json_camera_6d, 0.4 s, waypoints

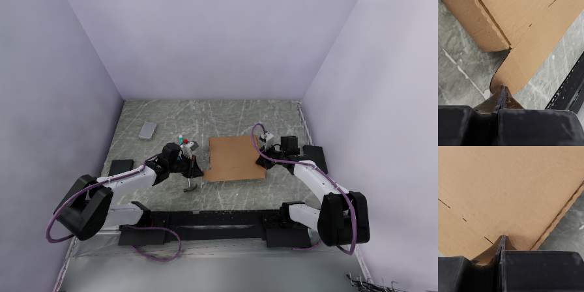R 186 75 865, -61 -6 79, 73 -44 52, 0. L -83 125 833, 75 5 66, 65 14 -75, 0. Camera 855, 2 -52 -86
{"right": {"position": [0.186, 0.075, 0.865], "rotation": [-0.315, -0.898, -0.308, 0.731, -0.437, 0.525], "gripper": 0.000}, "left": {"position": [-0.083, 0.125, 0.833], "rotation": [0.129, -0.989, -0.071, 0.645, 0.138, -0.751], "gripper": 0.000}}

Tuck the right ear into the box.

{"right": {"position": [0.222, 0.069, 0.837], "rotation": [-0.138, -0.957, -0.255, 0.700, -0.277, 0.659], "gripper": 0.000}, "left": {"position": [-0.079, 0.131, 0.854], "rotation": [0.147, -0.985, -0.090, 0.626, 0.163, -0.763], "gripper": 0.000}}
